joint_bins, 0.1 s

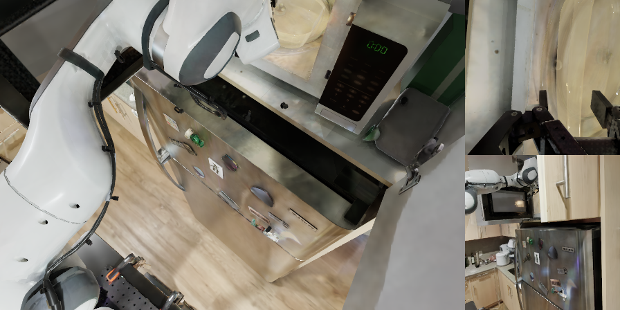R joints -6 18 1 -58 7 113 75, 755 -47 106, 62 9 -78, 78 10 62, 51. Camera 297 -289 547, 37 26 -89, 58 -82 0

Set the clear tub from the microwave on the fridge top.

128 128 128 128 128 128 128 144
